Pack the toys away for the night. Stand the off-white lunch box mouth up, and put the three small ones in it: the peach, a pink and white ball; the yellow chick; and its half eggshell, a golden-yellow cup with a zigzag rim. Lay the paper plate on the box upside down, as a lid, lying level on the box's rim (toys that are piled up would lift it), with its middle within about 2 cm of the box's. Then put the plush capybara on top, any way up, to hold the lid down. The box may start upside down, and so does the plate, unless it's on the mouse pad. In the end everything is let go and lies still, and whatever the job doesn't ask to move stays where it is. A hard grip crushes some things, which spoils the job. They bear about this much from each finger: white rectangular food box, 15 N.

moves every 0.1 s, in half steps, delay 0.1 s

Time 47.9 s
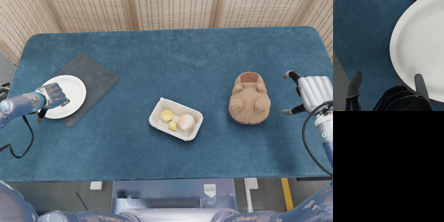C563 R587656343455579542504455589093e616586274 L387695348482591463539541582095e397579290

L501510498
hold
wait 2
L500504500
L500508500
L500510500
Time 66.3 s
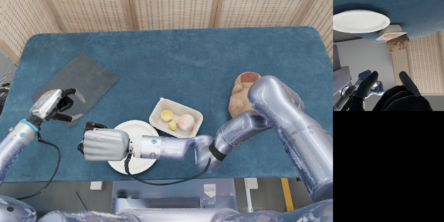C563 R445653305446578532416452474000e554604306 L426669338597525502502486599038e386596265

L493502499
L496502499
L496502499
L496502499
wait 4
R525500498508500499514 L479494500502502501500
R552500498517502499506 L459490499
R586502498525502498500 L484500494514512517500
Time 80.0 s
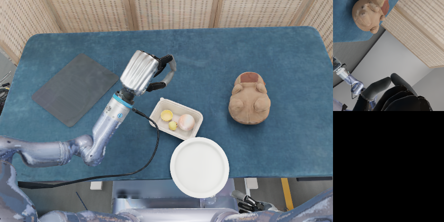C563 R550706276431513571517599499032e609605219 L502631345597522496519427565000e408617283

R490524496
R493506499e489508491
R494498500e492504491
hold
hold
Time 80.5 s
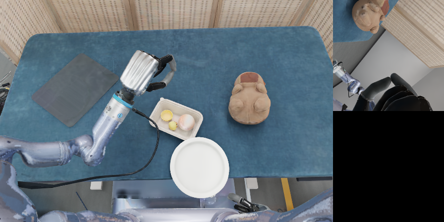C563 R549709275430512571517599499032e606609218 L502631345597522496519427565000e408617283

hold
hold
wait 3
R491498511
R479494521
R472492529501502498500
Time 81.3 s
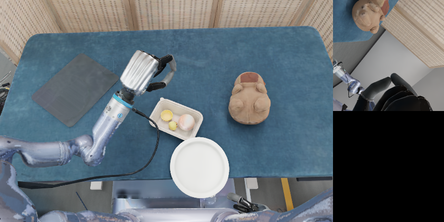C563 R547709277430512571516599499032e605610218 L502631346597522496519427565000e408617283

R475494529e477528493
R478496526
R479494524500502497500
R486496517500500497489
R494500510500500500489
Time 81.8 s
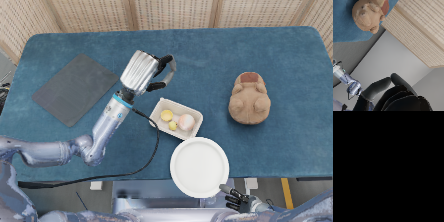C563 R541707283431513571518598499028e601616218 L502631346597522496519427565000e408617283

R499504504500500500484
R496502507500500500490e485510492
R496502507500500500488e482510490
R499502504500504500493
hold
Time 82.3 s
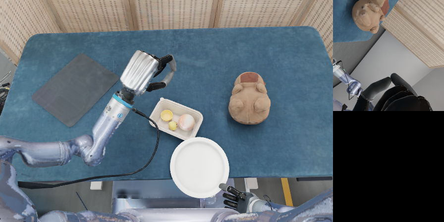C563 R540707284431513571518598500002e599617218 L502631346597522496519427565000e408617283

hold
hold
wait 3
R503492500
R504480498
R504468498
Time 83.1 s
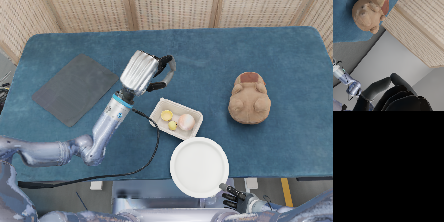C563 R540706284431513571518598500002e599616216 L502631346597522496519427565000e408617283

R505464497
R505454497
R507446495
R507442495
R507442495
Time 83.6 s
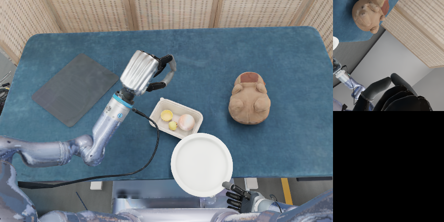C563 R541694283431513571518598500002e602611214 L502632346597522496519427565000e408617283

R507450495
R507458495
R505476497
R501492498
hold
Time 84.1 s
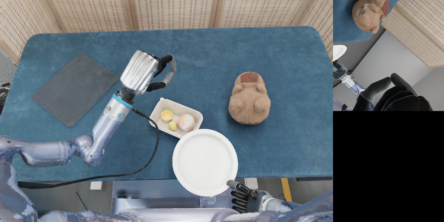C563 R542685283431513571518598500002e606605215 L502632346597522496519427565000e408616284

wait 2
R495488506491500508500 L495502503492506501514
R491476511483500517500 L492504506485512502507
R487466515480498523500 L491502508482514503505
R487464515479500524500 L493500505482516503500
R487464518479500524500 L490502505480514504500
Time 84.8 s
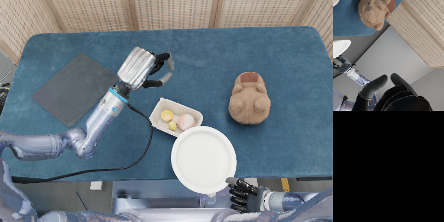C563 R540680284430513570504599486002e613601226 L500633348596522485526436572006e405609286

R487464518479500524500e540452585 L490502505480514504500
R487462518478500526500e531454580 L490502505479516503507
R487462518476500524500 L489502506479516503507
R487464521476504524500 L485506511482514505509
R486464519476502524500 L485508514483514507507
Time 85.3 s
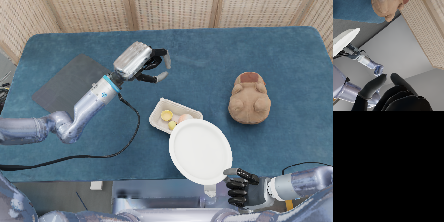C563 R536671288427511567484593467002e620593243 L497633349593517468536451579011e402598290

R487464518476502524500 L487508512482514505508
R484462518476502524500 L487508512482514505507
R483462517478502526500 L485508511483514507509
R483460517478500526500 L485508511485514505507
R484462515478500526500 L485508511485514505509
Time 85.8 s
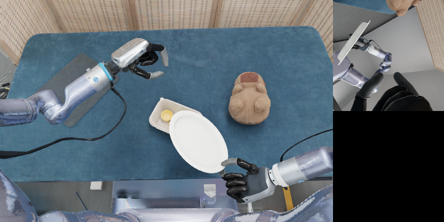C563 R533663292425509566465579449002e619596251 L494635351588511454547467582019e404590295

R484462515478500526500 L488508511483516507507
R484462515478500526500 L488506511483516507509
R483460517478500526500 L487506512485516505507
R481462515478500526500 L486506509485514505508
R483462514478500526500 L489508509485514505507
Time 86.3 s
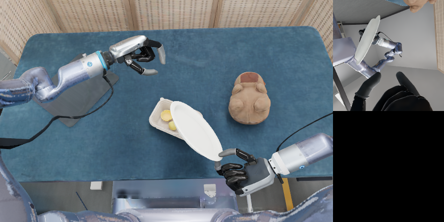C563 R530654296424506565450558436002e617601258 L490636354581504442558482580028e410586300

R483462514478500526500 L493508505487512502507
R484460515478500526500 L495508503492510503505
R484460515478500526500 L498506499496508502500
R483462514478500526500
R483464514478498526500 L503502497
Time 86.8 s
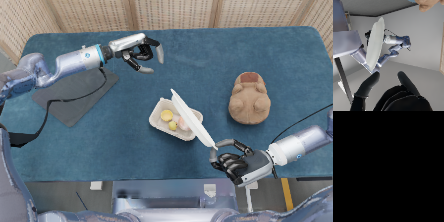C563 R526645300424503565439532427002e612608264 L489637355577500436563489577032e415588303

R484464512478498526500
R486470509482500521500
R489476506486500517500
R493488505493500508500
R496496502
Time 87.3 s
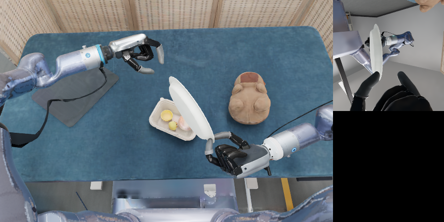C563 R524639302423500564436512424002e608613268 L489637355577500436564489576032e415588303

hold
hold
L515494486503500500500
L529488473506500500500
L533484465
L526488467500498497500
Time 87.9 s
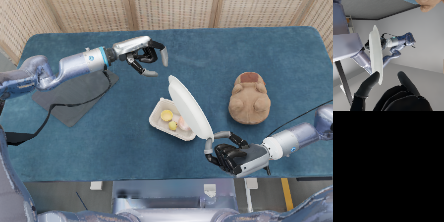C563 R524639302423500564436512424002e608613268 L493635351576503435564486575032e413585302

L522496469
L521498467
L518500470
L517500472
L511500475498500499485
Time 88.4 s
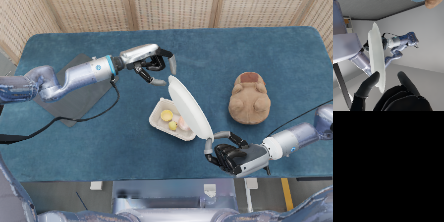C563 R524639302423500564436512424002e608613269 L498636344577504436564486576032e410582301

L507498477498500499485
L506500481497500500482
L509500481497500500490
L508500488498498499489
L505498491497500497495
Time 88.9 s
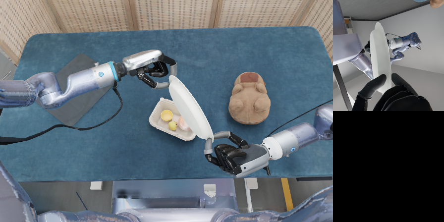C563 R523639302423500564436512424002e608613269 L500636340577504436564486576002e409581300

L504498493
L502500494
L502500494
L502498494
L502498494
L502498494
L502500494
L502500494
L504500495
L503498497
L503498497
hold
L501500498
L500498500
L500498503
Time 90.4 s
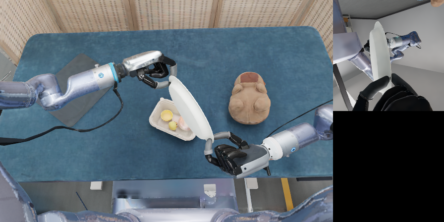C563 R524639301423500564437512423001e608613269 L500636339577502436564487576001e408581300

hold
hold
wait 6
L499500504
L498500506
L498500506
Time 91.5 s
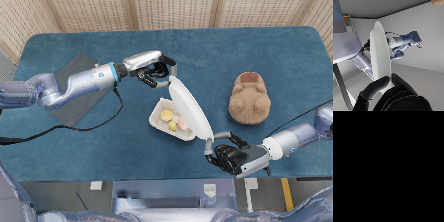C563 R523639302423500564437512424001e608613269 L500636339576502436564487576001e409581300

L498500506
L499500504
L499500504
L499500504
L499500504
L499500504
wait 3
L496500505
L496500507
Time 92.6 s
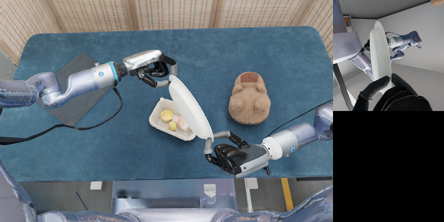C563 R523639302423500564436512424001e608613269 L500636340576502435564486575001e409581300

L495500506
L496500505
L496500505
L496500505
L496500505
L496500505
L496500505
L496500505
L496500505
R501500498500498500514 L496500505
R501500498500498500510 L496500505
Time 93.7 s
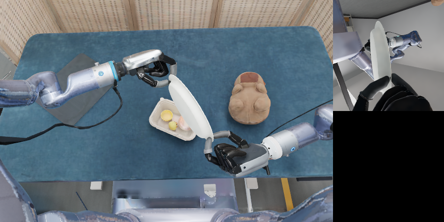C563 R524639302423500564436512424002e608613269 L500636340576502435564486575001e409581300

L499500504
L503502497
L503502497
L503502497
R503498497500500500517 L503500497
R507500492500500500517
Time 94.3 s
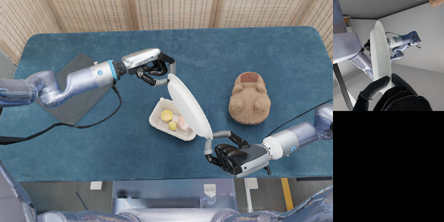C563 R524638302423500564437512423011e608613268 L499636341577503436564486576001e409581300

R512502486500502500526
R516502479500500500519
R521504473498500499516
R525504469498500499509
R522502472500500500506
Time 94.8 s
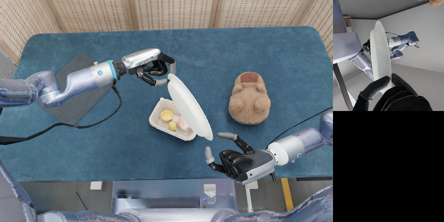C563 R527639297423500564436512424037e610612265 L499636341577503436564486576001e409581300

R517502480
R509502489
R504502495
hold
hold
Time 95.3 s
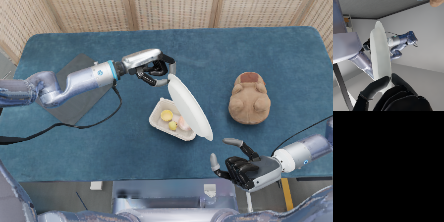C563 R529639294423499564437512424037e611612261 L499636341577503436564486576001e408582299

R520488504490506505507 L498516493483486498500
R539476510481510510507 L498530487466470497500
R548458524467518519511 L495542482453464496500
R545446534460524524509 L493540483451464495500
R544448538459526528512 L493540483451464495500
R545456540459526528509 L495540482451462495500
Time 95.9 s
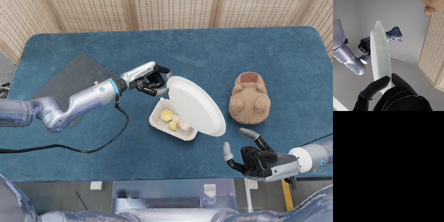C563 R540629300433508574426480435048e612612255 L498645338591483463539514591001e403585295

R545470540458526527512 L499538480450462493500
R545476540458526527509 L500538479450462491500
R542486540458526527512 L499538480451462492500
R544492541458528527510 L497540482453462493500
R545498540458528527512 L499538480453464493500
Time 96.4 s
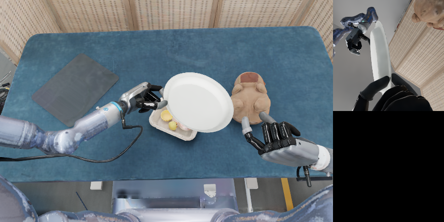C563 R550624310447524581424443467062e612612245 L497655334596472505510550586001e402589294

R545500540458528527509 L499540480453464493500
R545500540458526527512 L499540480454464495500
R547500541458526527509 L500540482456464496500
R547502541458528524512 L502538483456464496500
R547504541458526524509 L502538483454464497500
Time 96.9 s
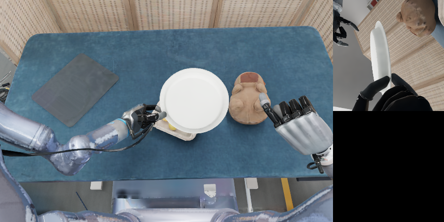C563 R561624320457544579438422509076e612609233 L496665329586478546489581558001e410591299

R548508539456526526511 L500538482454464495500
R548510539456526526509 L500538482454464495500
R546518538455526524510 L499540483456464496500
R548524539455526524508 L497540492457464497500
R548536539456526526509 L495540493457464497500
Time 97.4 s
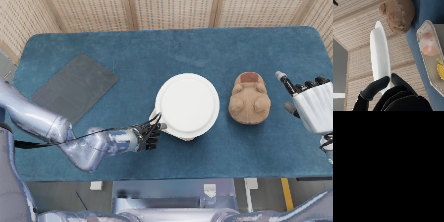C563 R572627329461563567463422551088e612603224 L496675324566501575481597516001e417590303

R548546539456526526507e491496476 L495540493456462496500
R546568538455526527506e486514485 L497540495456462496500
R546586538456526526505 L495542496456462496500
R542598534459524525500 L497548500469470496500
R535596533465520522500 L497556503480478498500
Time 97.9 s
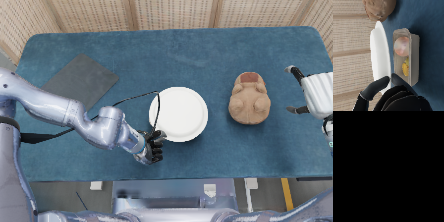C563 R583645339458576549493443582094e610605222 L496685320542529586486596474001e421591305

R526576525474516517500 L495556503490490499500
R517552517481512513500e481536507 L493550505496494502500
R508524509491506508500e486522501 L493540508
R505508504 L496532507
L493520508
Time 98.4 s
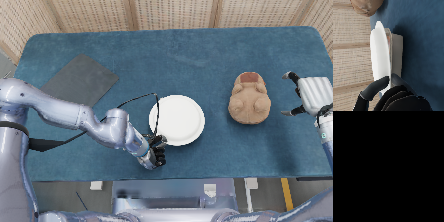C563 R587656342455579541505456590094e607612224 L496695320539534586487594469001e423597304

L493510508
L495504506
L493504508
L495504506
L495504506
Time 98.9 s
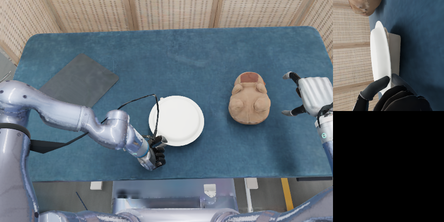C563 R587656342455579542505456589094e607612224 L495696320538533586487594469001e423598304

L497502503
hold
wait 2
L495506496496500502514
L492510491489500504512
L492506485475500510515
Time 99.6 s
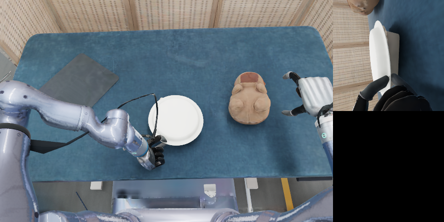C563 R587656342455579542505456589094e607612224 L494698319538537585486593466007e424598304

L492498485467498514511
L490492484479496508507
L487496473495496503500
L489498467
L495496464
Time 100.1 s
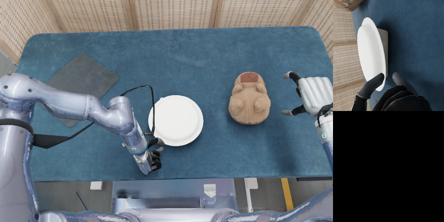C563 R587656342455579542505456589094e607612224 L491698314533551579480586453015e426595306

L499494480
L502496489
L505496494
L505496494
L505496494
L505496494
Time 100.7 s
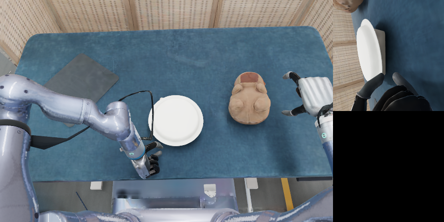C563 R587656342455579542505456589094e607612224 L490698312534551579480586453015e425595305

L504496495
L503498497
hold
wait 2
R490506515499484483500 L495474488
R479514530495468466500 L490450478
